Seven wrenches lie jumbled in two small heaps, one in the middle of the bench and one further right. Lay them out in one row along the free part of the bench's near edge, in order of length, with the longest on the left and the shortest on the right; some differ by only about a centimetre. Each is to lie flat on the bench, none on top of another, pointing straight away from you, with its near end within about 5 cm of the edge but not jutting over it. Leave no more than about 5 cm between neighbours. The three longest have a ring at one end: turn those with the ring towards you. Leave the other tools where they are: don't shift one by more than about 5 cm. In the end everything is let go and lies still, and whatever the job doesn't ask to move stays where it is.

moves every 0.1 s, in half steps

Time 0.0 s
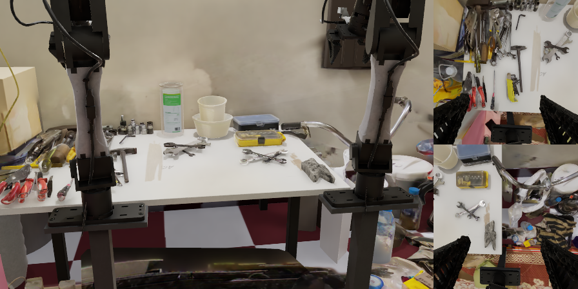C517 R593535548492590543599503511094 L417534526494590544599500514094

L512508510499496497460
L526516519499490494460
L543530536497482491462
L550538548495474489481
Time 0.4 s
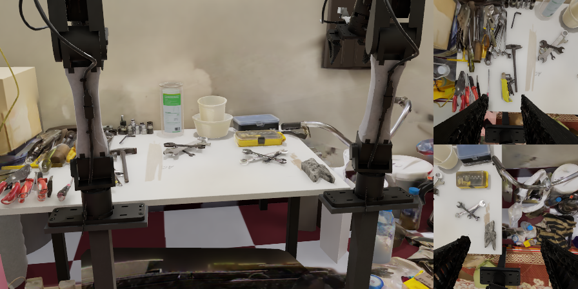C517 R593535548492590543599503511094 L423537529497591542599496516041

L538532547497472491491
L535534549497468491500
L536534550498464492500
L547540555497462491500
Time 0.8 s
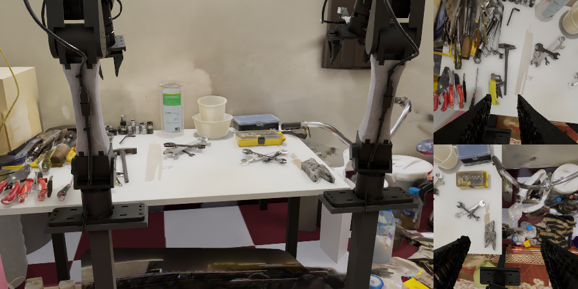C517 R593535548492590543599503511094 L432543535497592538596492527037

L535530542497470493500
L530532541499468494500
L533532544500464493500
L545542551498462492500
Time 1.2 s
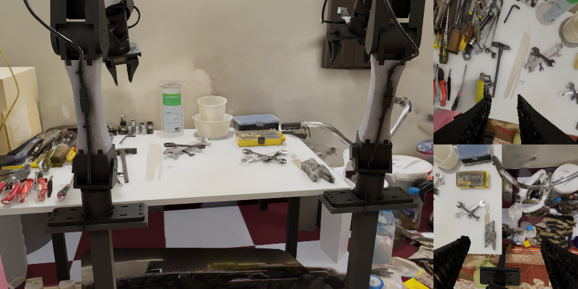C517 R593535548492590543599503511094 L439548542497593535591488539037

L536536543497470493500
L533534544497468493500
L535532545497466493500
L547536553498464492500
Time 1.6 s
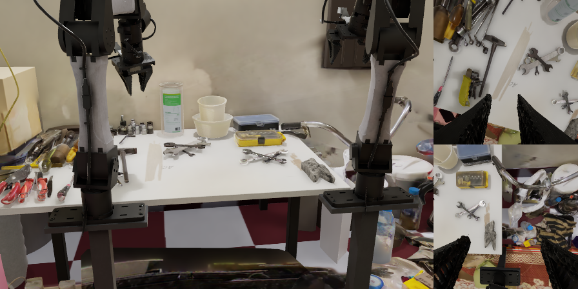C517 R593535548492590543599503511094 L446556547497595530585487551037

L537522546502472494500
L536516548503468495500
L538516551503466495500
L550526559502462494500
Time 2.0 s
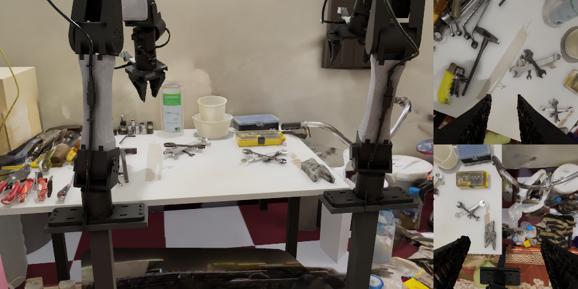C517 R593535548492590543599503511094 L454562554497596527577485562037

L555540558498462492500
L552542556497458493500
L546536554497458493500
L548536554499458494500
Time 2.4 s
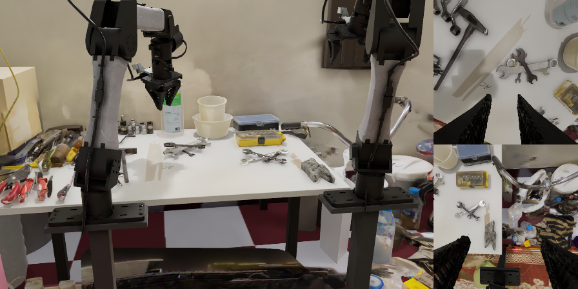C517 R593535548492590543599503511094 L463570562497597523564484575037

L548540551497456493500
L542540542496460495500
L543544540493458496500
L544548539492456494500
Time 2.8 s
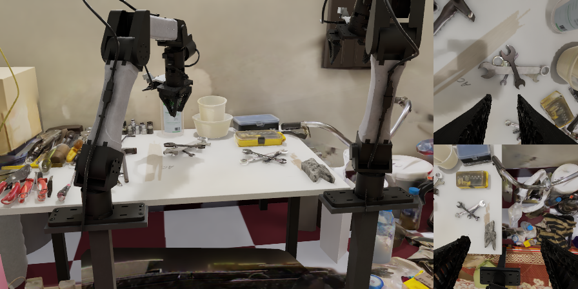C517 R593535548492590543599503511094 L472577570498598522548482586037

L537544531491462496500
L532548517487462498500
L524544504484464499500
L521540502484468499500
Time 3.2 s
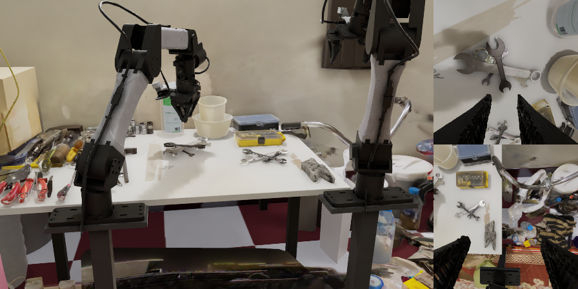C517 R593535548492590543599503511094 L478584578498598521532481593037

L513534492486476500500
L509532487484478502500
L508528484484480502500
L510528488486482500500
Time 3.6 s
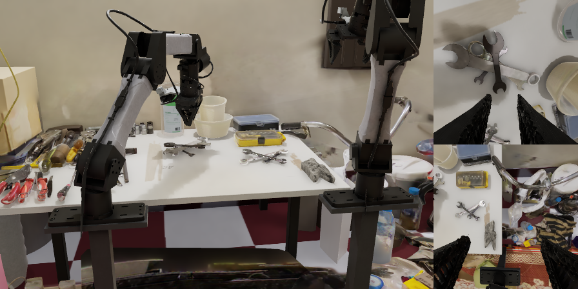C517 R593535548492590543599503511094 L481587580497598519521482596037

L508530484484486502500
L504528479484488502500
L504526479484488502500
L504526479484488502500
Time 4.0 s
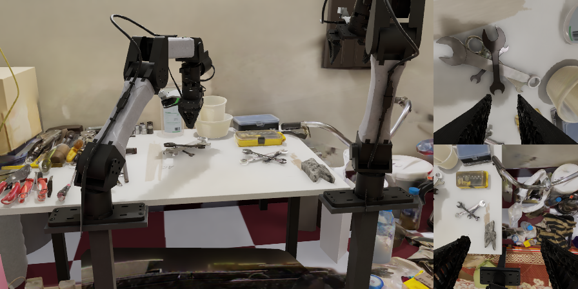C517 R593535548492590543599503511094 L482589581497598518515483597037

L505528482484488502500
L503524478484492502500
L500520474483496503500
L499514473485498504500
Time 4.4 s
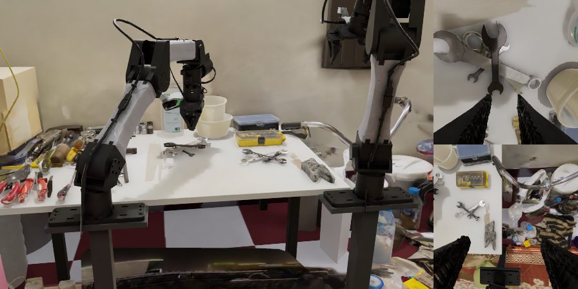C517 R593535548492590543599503511094 L482591581498599517511484598037

L498512474486500503500
L498514474486500503500
L498516474486500503500
L498514477488500504500
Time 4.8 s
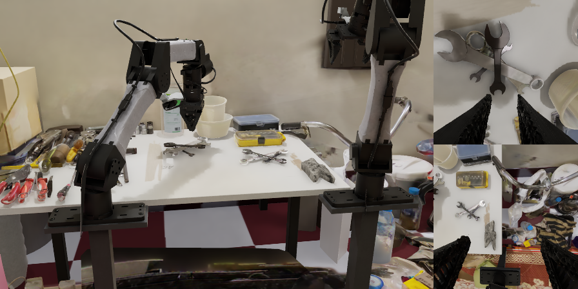C517 R593535548492590543599503511094 L482592580497599514511487599037

L498512482491500503500
L499504490
L499498494
hold
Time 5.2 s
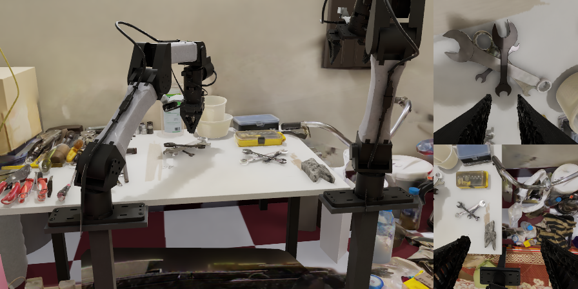C517 R593535548492590543599503511094 L482593578496599510511490599037

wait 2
L493508503
L489516505499502502500
L487522506
L487524508499502502500
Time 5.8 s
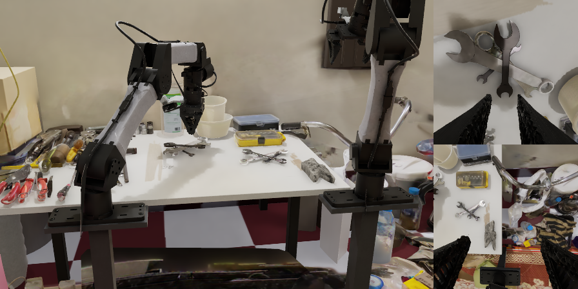C517 R593535548492590543599503511094 L482594577495600509511492599037

L489536509496502502500
L491542513498502503500
L491548513496502502500
L492538516
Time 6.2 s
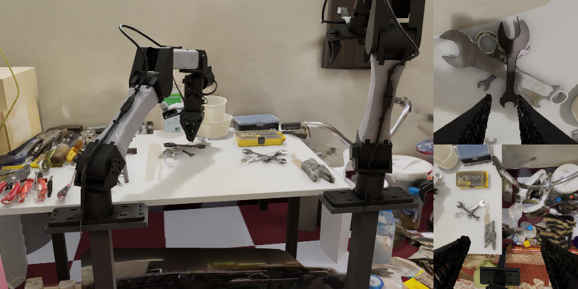C517 R593535548492590543599503511094 L482600576493600504511497599037

L493528517502502501500
L494516520
L494518520
L494518520503502499500
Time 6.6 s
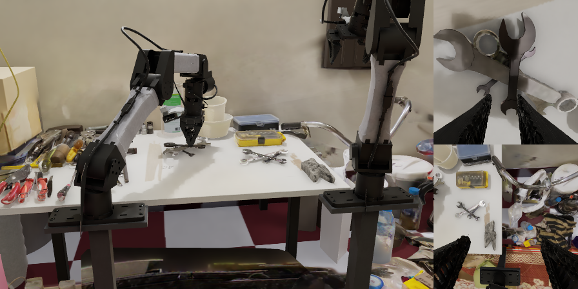C517 R593535548492590543599503511094 L481603576493600502511499599037

L494520520
L492524519
L492520516
L492516516
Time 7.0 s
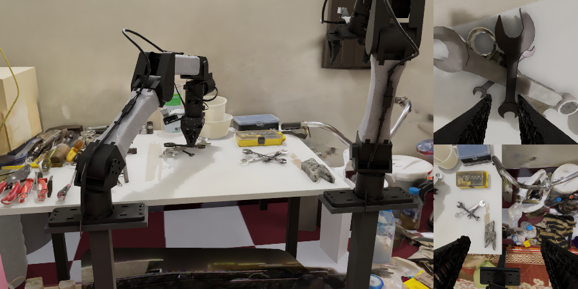C517 R593535548492590543599503511094 L482604577493600503511498599037

L491514513
L491514513
L491514511
L490514512
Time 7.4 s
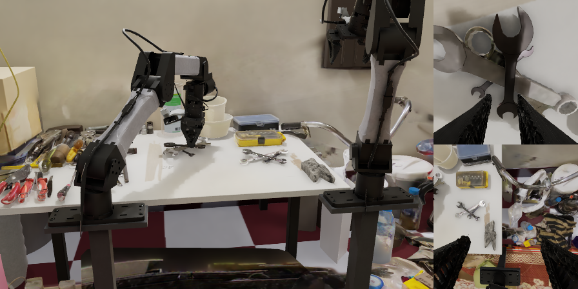C517 R593535548492590543599503511094 L482605577493600503511498599037

L491512511
L493506510
L497504505
L500504500
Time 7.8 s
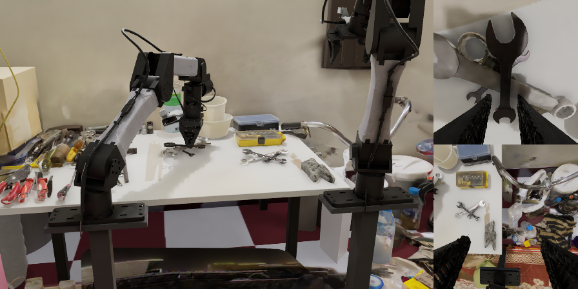C517 R593535548492590543599503511094 L481606579494600504512497599037

L501504498
hold
hold
hold
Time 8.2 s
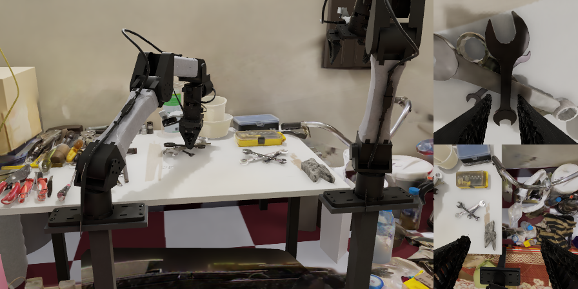C517 R593535548492590543599503511094 L481607578493600504512497599037

hold
hold
L500498500499500502469
L500498500499500502469
L499498497499500502486
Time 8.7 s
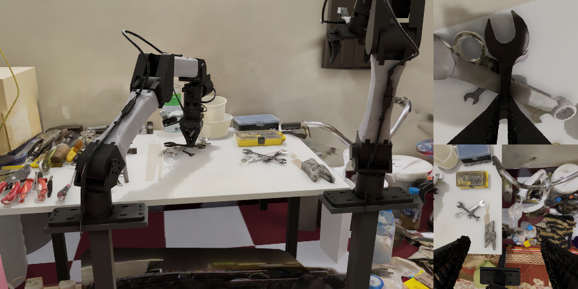C517 R593535548492590543599503511094 L481606579494600505512496599011

L499498494496500502495
L499498494496500502495
L497498493496500502495
L497490493500500500490
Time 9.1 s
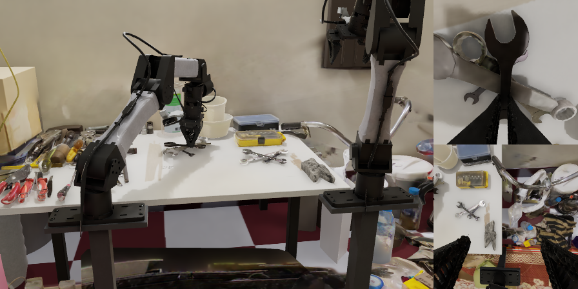C517 R593535548492590543599503511094 L481607579493600504512497599011

L499480494
L499464494504500498490
L499448494507500497490
L499440494508500498490
